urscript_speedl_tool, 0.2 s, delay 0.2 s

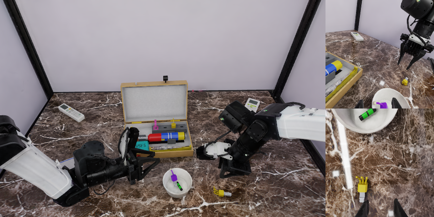R 179 583 390, -30 95 5, 10 -2 99, 30. L -33 539 407, 91 12 41, 42 -30 -86, 35. Camera 663, -1 65 76, 100 1 0

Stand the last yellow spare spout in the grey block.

speedl(in_tool([-0.036, -0.027, 0.023, 0.01, -0.08, 0.04]), a=5) # right
rq_move(178) # right
speedl(in_tool([0.000, 0.000, 0.000, 0.00, 0.00, 0.00]), a=5) # left
rq_move(164) # left
